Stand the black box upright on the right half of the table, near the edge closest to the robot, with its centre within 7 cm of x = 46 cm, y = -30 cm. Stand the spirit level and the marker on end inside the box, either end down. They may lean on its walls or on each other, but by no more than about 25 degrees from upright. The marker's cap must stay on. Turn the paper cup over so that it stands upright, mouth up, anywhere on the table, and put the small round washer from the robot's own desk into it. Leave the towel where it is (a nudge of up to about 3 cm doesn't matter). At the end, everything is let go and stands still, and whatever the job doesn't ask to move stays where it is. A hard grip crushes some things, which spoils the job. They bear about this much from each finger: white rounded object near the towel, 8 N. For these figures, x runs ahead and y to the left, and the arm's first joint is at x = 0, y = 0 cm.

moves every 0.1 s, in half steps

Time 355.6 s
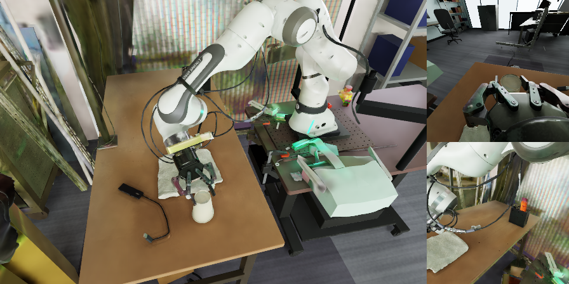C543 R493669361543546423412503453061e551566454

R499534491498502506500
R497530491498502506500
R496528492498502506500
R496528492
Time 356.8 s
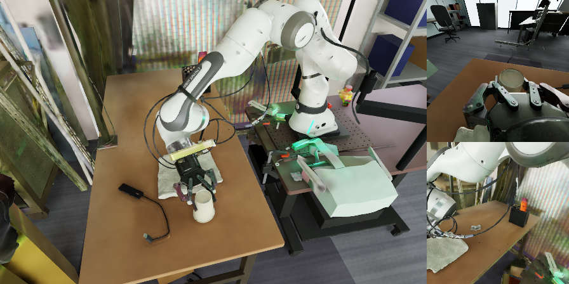C543 R494676360542547422412501453061e550568453

R494504498
R493500502
R495498503
R497496501
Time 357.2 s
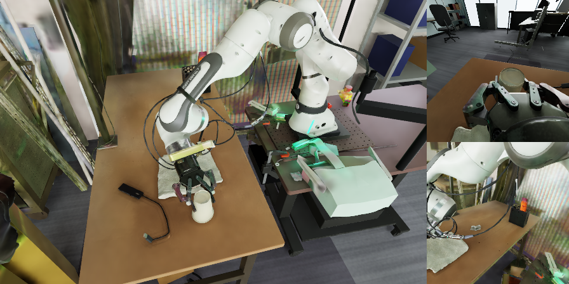C543 R492676360541547422411500454061e549569453

hold
R504498499
R504500499
R504500501
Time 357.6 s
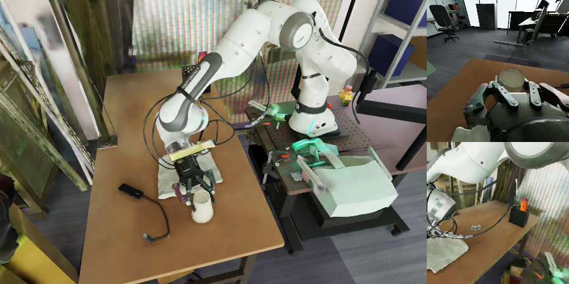C543 R492676360541547422411500454061e549569453

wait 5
R504506501
R504512501
R504516501
R502520501
R500522500
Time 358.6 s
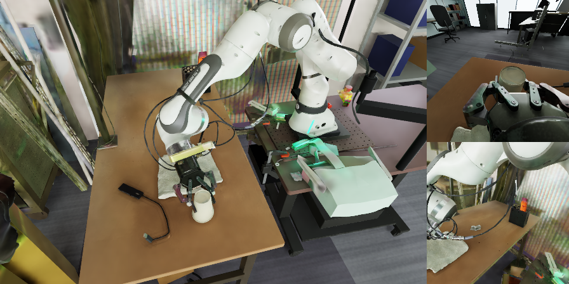C543 R493678360541547422412500453061e549570453

R498522499
R498518499
R498516499
R498516499
R498516499
R498514499
R498514499
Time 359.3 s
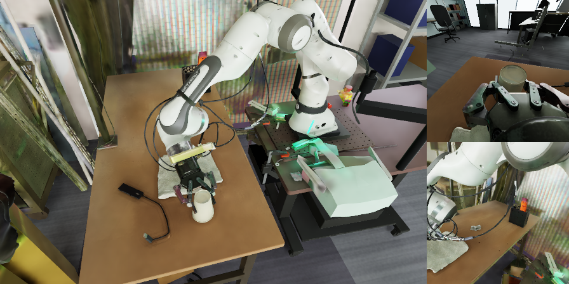C543 R493679360541547422412500453062e549570453

R498512499
R498512499
R498510499
R498510499
R498508499
R498508499
R498508499
R498508499
R498508499
R498508499
R497508501
R497508501
R497508501
R498494499
R498480499
R497468501
R497458501
R497458501
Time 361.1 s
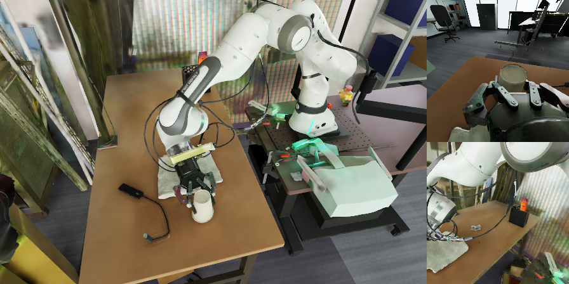C543 R493679360541546422412500453062e548571453

R499460502
R501462503
R503464503
R505468506
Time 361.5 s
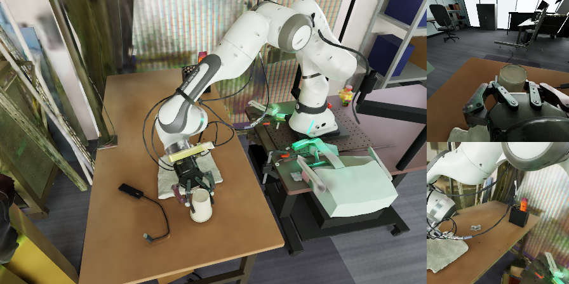C543 R492676359541546421411499454062e549570453

R508476507
R512490508
R515500511
R512508510
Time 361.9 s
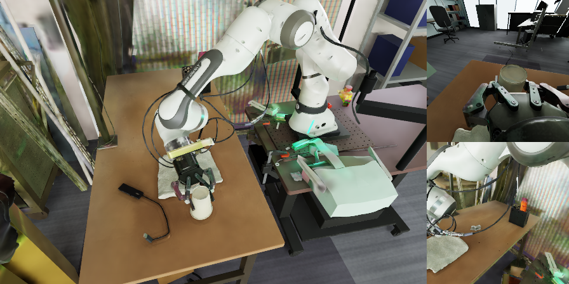C543 R492673360541546421411500454062e550568454

R508508507
R503504503
hold
hold
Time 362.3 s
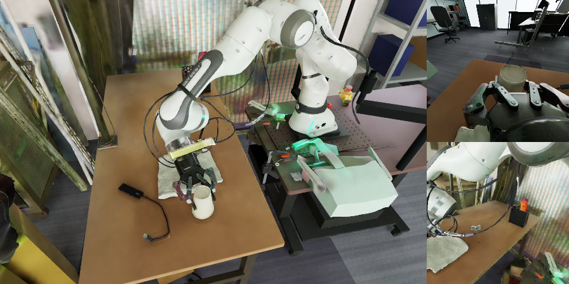C543 R493674360541547422411500453062e550567454

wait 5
R498482512507500504500
R500462525512500508500
R504464552525500514500
R510472573534502517500
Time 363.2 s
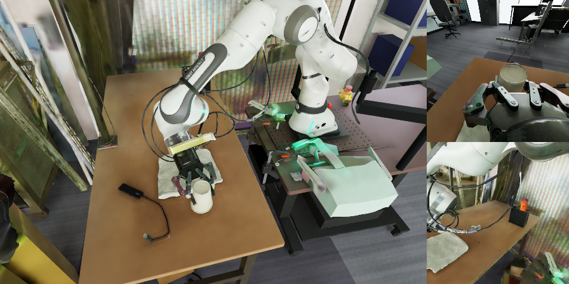C543 R493671365541554426413500451062e553563454

R516488587541504522500
R519498592545506525500
R523504593545506525500
R523504593545504525500
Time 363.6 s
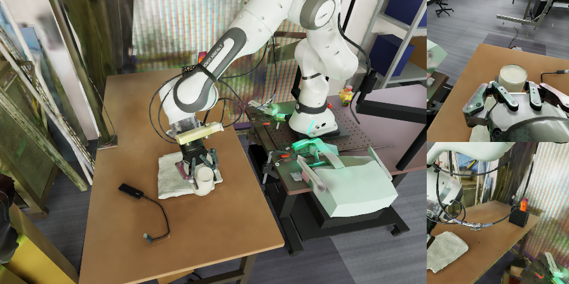C543 R494670379533573441413501451062e563553457

R520506595545504525500
R518504594544504527500
R516506593542504526500
R517506591542504526500
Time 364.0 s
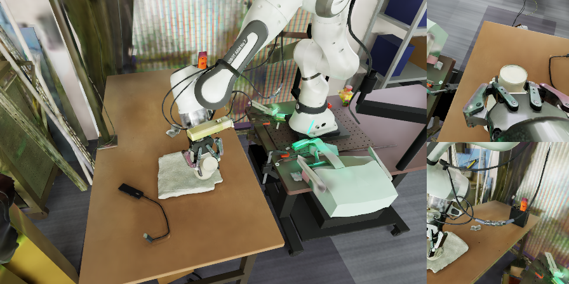C543 R496671393524589461413502451062e572546459

R517506591542504526500
R515508591541504528500
R514508588540502527500
R514508586540502527500
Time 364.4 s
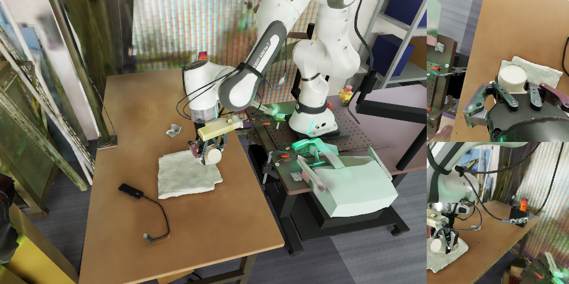C543 R498673408512598483412502452062e579542462

R515508585538502527500
R513510584538502527500
R512510581535500528500
R512512580535500528500
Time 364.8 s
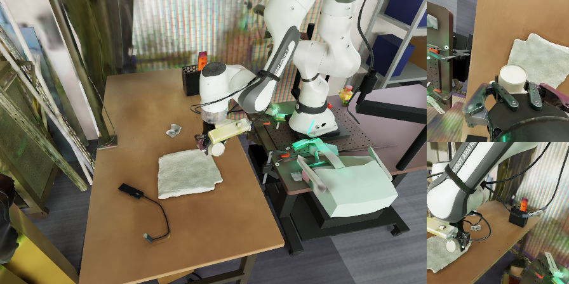C543 R500675424499600507412503452062e583539465

R511512577533500527500
R512512575534500525500
R512512575534500525500
R510514573534498525500
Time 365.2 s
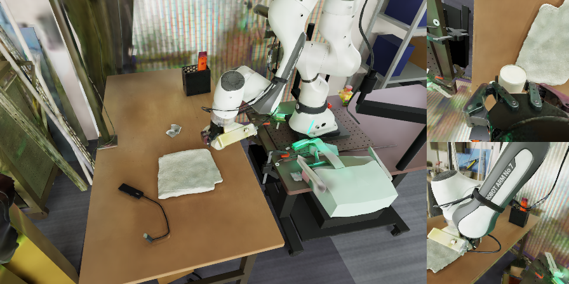C543 R501678436488596526412502453062e585538466

R511514571533500523500
R512512567531500520500
R506506546522500516500
R501508536519500512500
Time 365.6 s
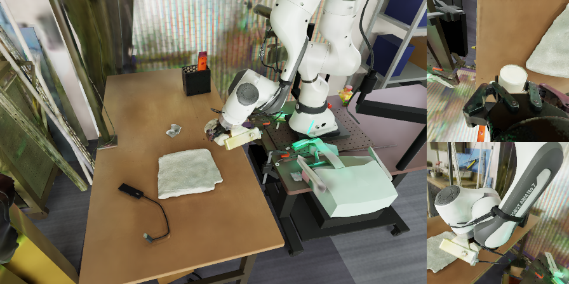C543 R504681448477587543412501452062e586538466

R498510533519500512500
R495512528517500512500
R495520517512500508500
R492526506508500507500
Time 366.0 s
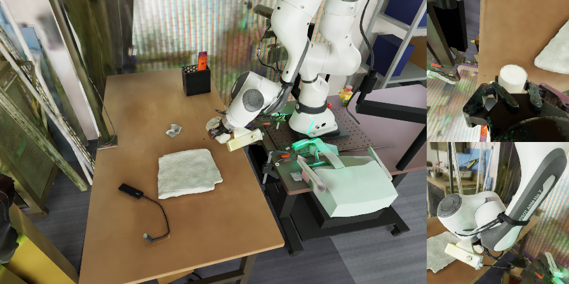C543 R505682453474583549412501453062e586538465

R489528501505500504500
R486528498505498506500
R485524493
R482524490
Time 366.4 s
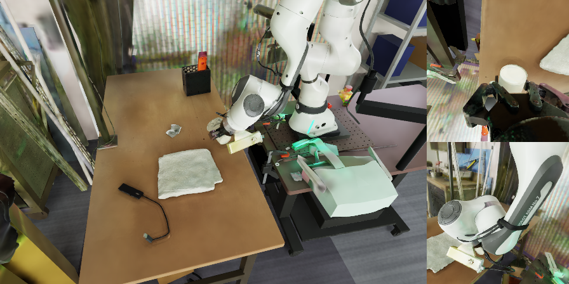C543 R506685455474582552412502453062e585540462

R483526486
R483528486
R481522486e482516477
R481518488e483514482
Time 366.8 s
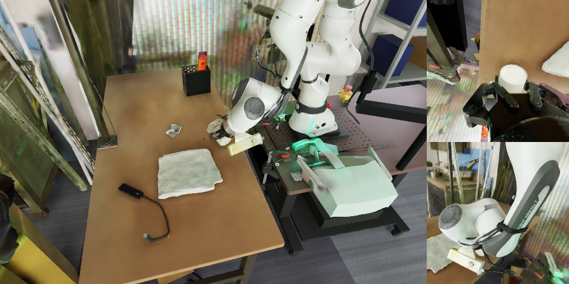C543 R506687455473581552412501453062e584540460

R481512486
R480510485
R479510487
R480510485
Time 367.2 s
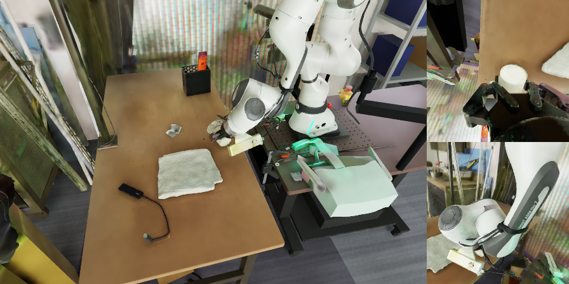C543 R506687454473581552412501452062e584541460

R481510488
R486508491
R491506495
R496502499
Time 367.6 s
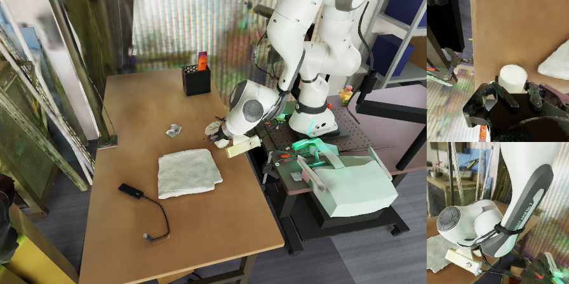C543 R504688453472581551412500452062e583542458

R500500500
hold
hold
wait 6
R502496501498500499516
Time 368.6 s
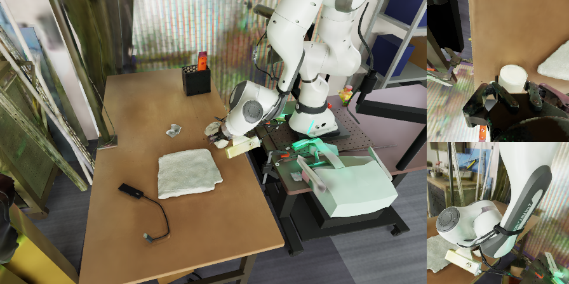C543 R503689453472581551412500452062e582542458

R502496501498500499516
R502496501498500499515
R502496501
R502496501
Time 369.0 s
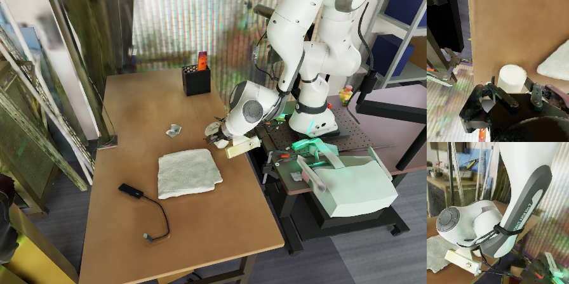C543 R503689453472581551412500452078e582542458

R504498501
R503498503
R503500503
R505500504
R506502502
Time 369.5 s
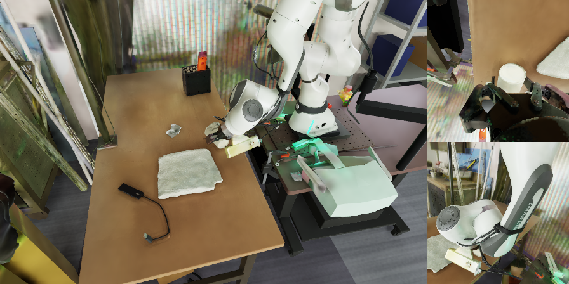C543 R503688453472581551412499452078e583542459

R504502501
R502466501
R500430500
R505398497501502498500
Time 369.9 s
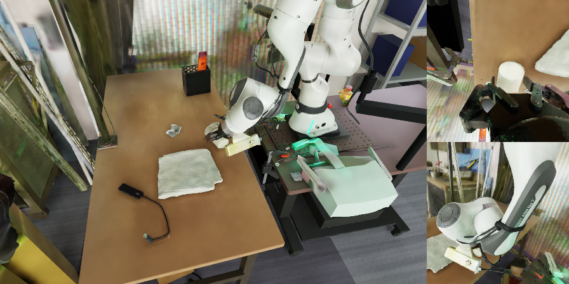C543 R503684453471582550412499452078e584540462

R514376496
R541402477491510495460
R568436457484514491460
R589474444481518488460
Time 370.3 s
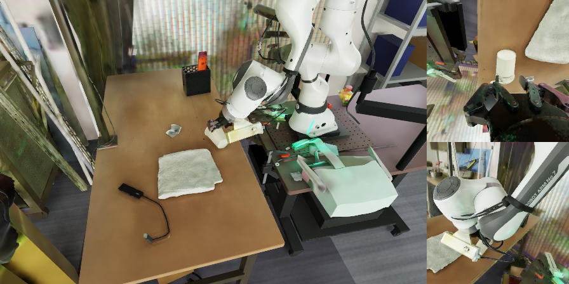C543 R506670450474585546410496456051e591535475

R595498440481520488477
R595512440481522488493
R594520442480524490500
R593524446480524490500
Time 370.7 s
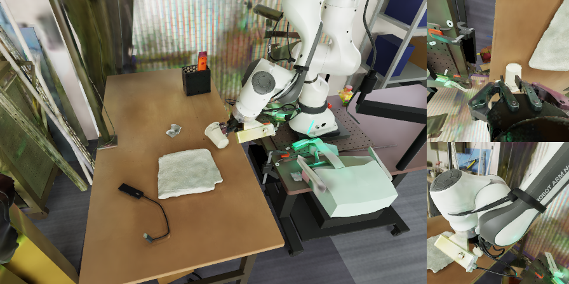C543 R518672442482590539407497465036e594534479

R595528446480524491500
R595534453480522491500
R596538455480522491500
R596542461480520491500
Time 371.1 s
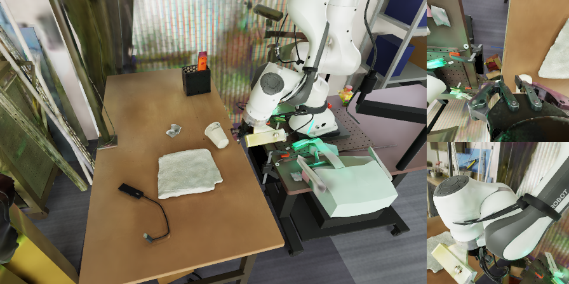C543 R530677436489594531404497474036e595533480

R594544467482520492500
R595548473483520493500
R593552477485518493500
R590554482487518494500
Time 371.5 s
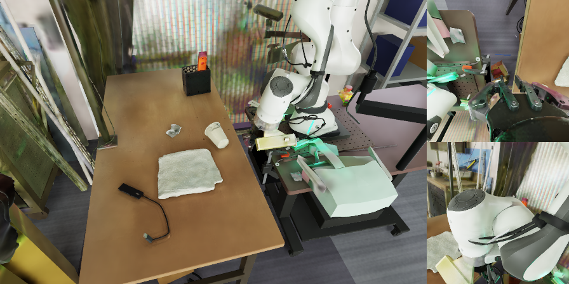C543 R543684434493597523402498481036e596533480

R580552488489516494500
R562544490493514496500
R551542493495512496500
R540538494497510497500
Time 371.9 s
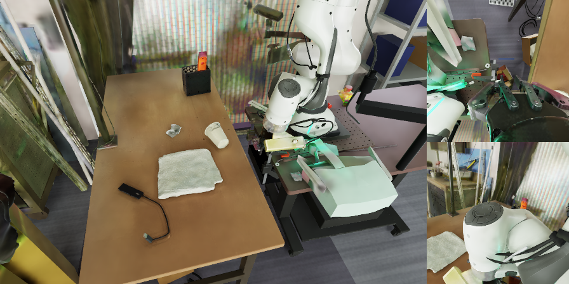C543 R551689433496598518401498485036e596533480

R535538494499510497500
R529536495501508498500
R523534495503508497500
R521532494503508497500
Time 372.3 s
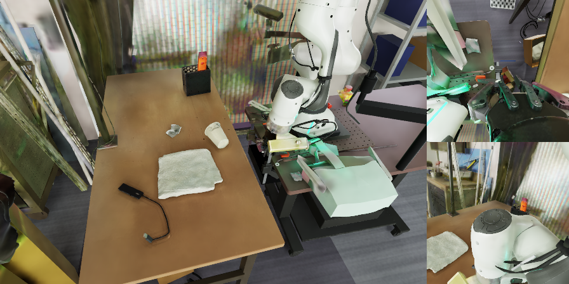C543 R556692433497599515401499486036e596533479

R518530495503508499500
R516530495503506499500
R518530495503506499500
R516528497503506499500
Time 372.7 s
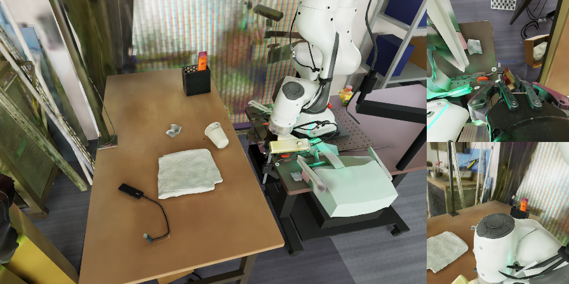C543 R558694434497599514401499487036e595534477

R512524495504506499500
R508520496504506499500
R506518494504506499500
R504516493504506499500
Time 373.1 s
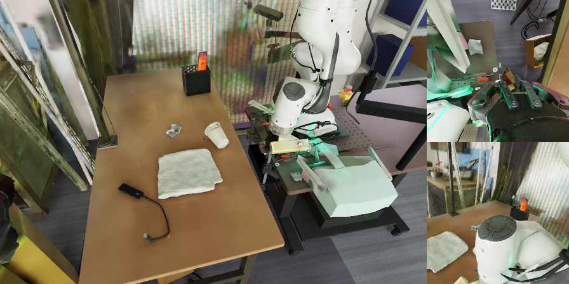C543 R559695434498599514401499488036e595534475

R504516495504506499500
R502516494504504499500
R497512495
R494506494
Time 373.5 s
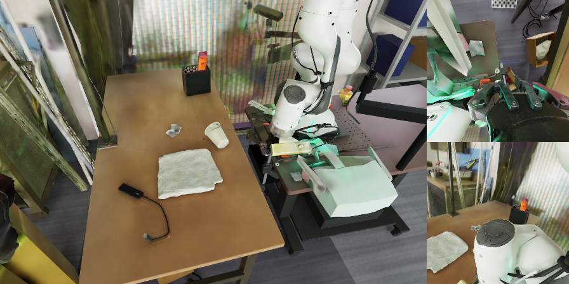C543 R560697434499599515401500490036e595534473

R491502495
R493498496
R496496499
R500496500
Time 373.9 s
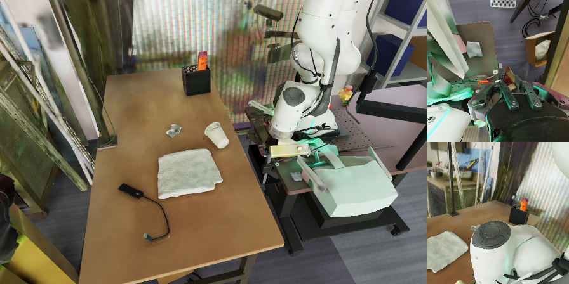C543 R559697433498599516401500490036e594535470

R501496503
R501496503
R501496503
R501496503
R501496503
R501496503
R501496503
R501496503
R515512507500494500500
R528528511500486500500
R538540514500484500500
R543548516500482500500
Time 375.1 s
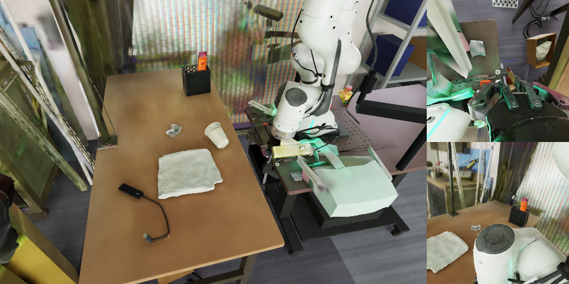C543 R561698433498599516401500487036e594535470

R532542512500486500500
R527540513500492500500
R524536512499494502500
R520530509
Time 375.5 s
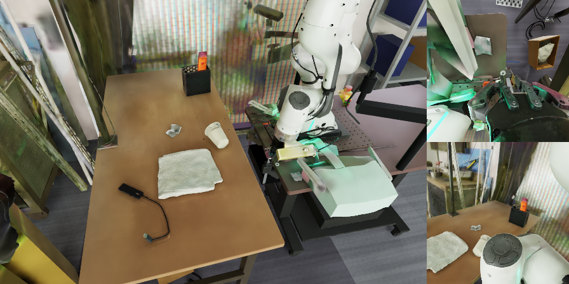C543 R565703435498599516402501483036e594537464

R520530509e510516449
R518528510e513518447
R516528509
R509528511
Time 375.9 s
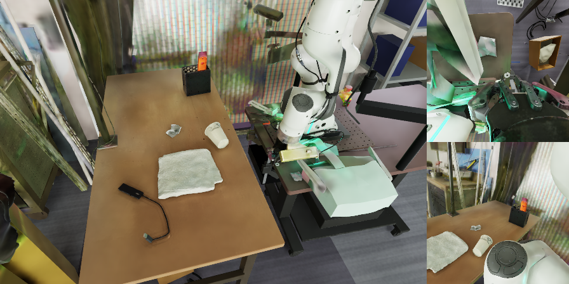C543 R568705435498599515402500483036e595538460

R501528511
R496526511
R498524508
R498522506e505518459
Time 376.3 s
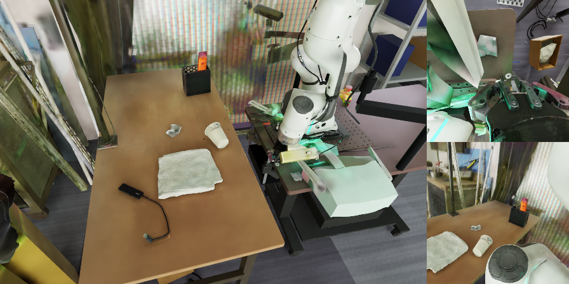C543 R569707436497599516402500483036e595539457

R498522506e504518461
R498518506
R500516506
R499514504
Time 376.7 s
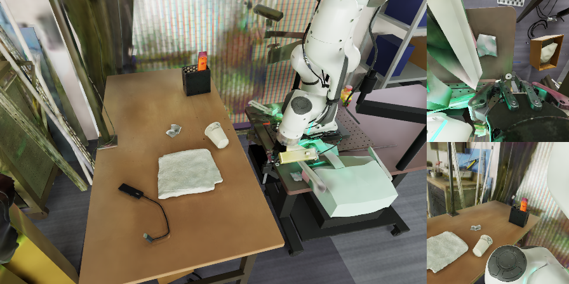C543 R568708436498599516401501483036e595540454

R499512504
R499512502
R499512504
R501510504
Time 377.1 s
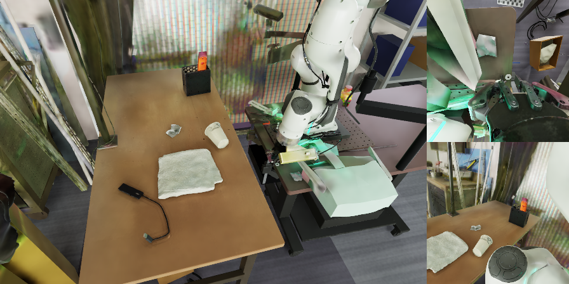C543 R568709436497599515402500482036e595540453

R501508504
R501506504
R501506504
R501506504
R501506504
R501506504
R501506504
R501506504
R501506504
R501506504
R501506504
R501502503
R501500503
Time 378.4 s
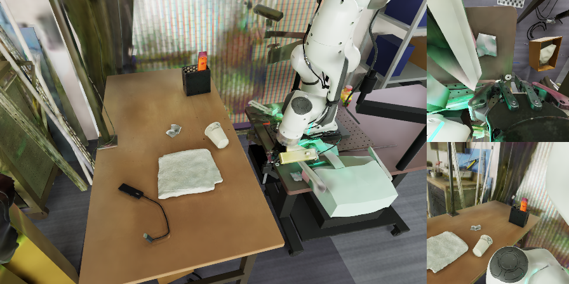C543 R568709436497599515402500481036e596541453

R501500503502500501464
R501500503502500501464
R499498502502500501465
R494498505502502501482
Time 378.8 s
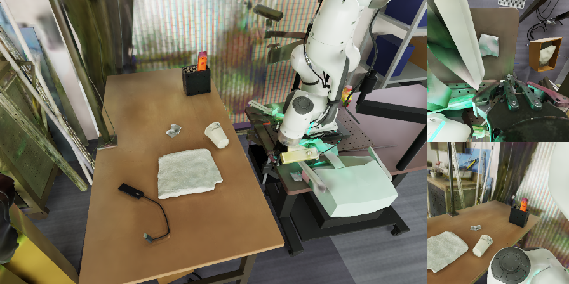C543 R569709436497599514402500480016e596541453

R494498505502502501484
R494498505502502501484
R494498505502502501484
hold
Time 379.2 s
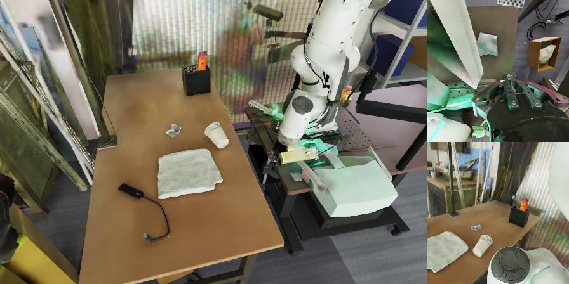C543 R568709436497599515402499481016e596541453

hold
hold
hold
hold
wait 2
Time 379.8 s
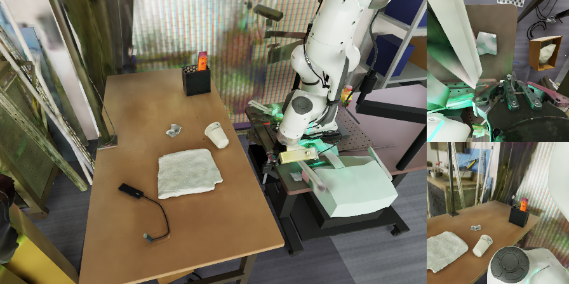C543 R568709437497599515402500481016e596541453

hold
hold
hold
hold
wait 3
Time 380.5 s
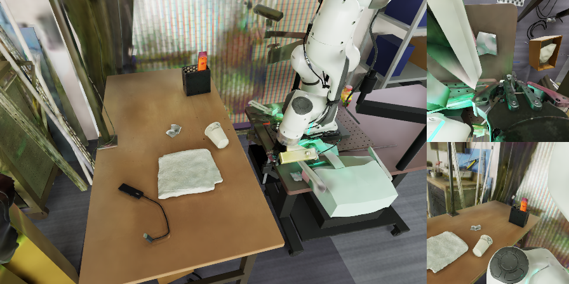C543 R568709437497599516402500481016e596541453

hold
hold
hold
R494478494
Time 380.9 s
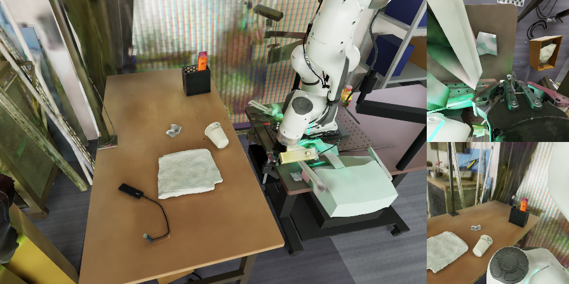C543 R568709437497599516402500481016e596540454

R487458489
R463434478
R448418465
R441418460493502496490
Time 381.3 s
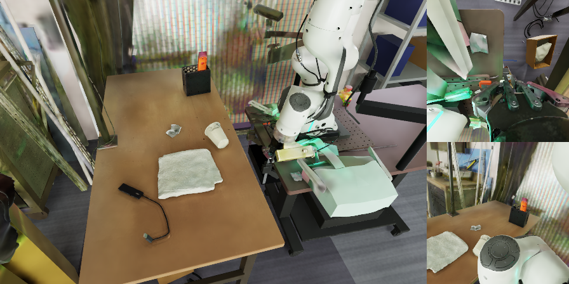C543 R561701434495598518402499481016e597537463

R437424461491502495490
R433434468489500494490
R427444473489496494490
R417450478489496494490
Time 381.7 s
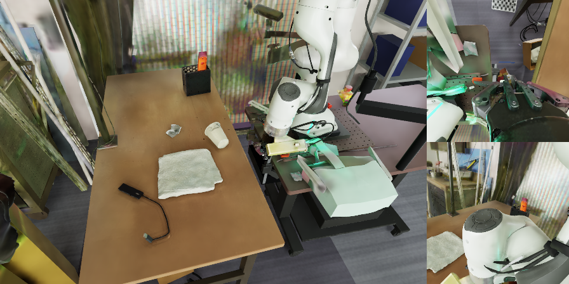C543 R553692430497599514402500482016e594534475

R414452481489496494490
R414452479489496494490
R415450477489496494490
R416450475487496494490
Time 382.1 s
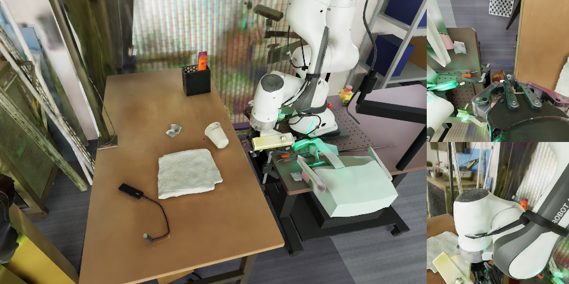C543 R539685427498599510402500480016e592534479

R415450477485496493490
R414450479485496493490
R411450482483496495490
R410450486481496494490
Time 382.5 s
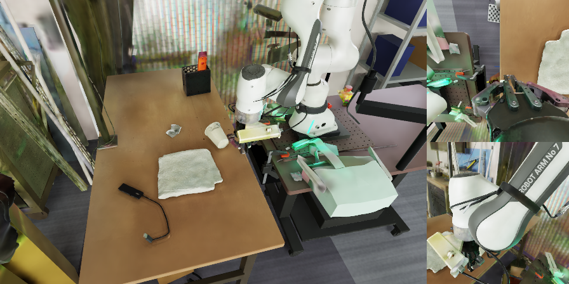C543 R527678425501600503402502479016e591534480

R409452490481494494490
R407454496479494493490
R403456501477494493490
R400460512475492494490
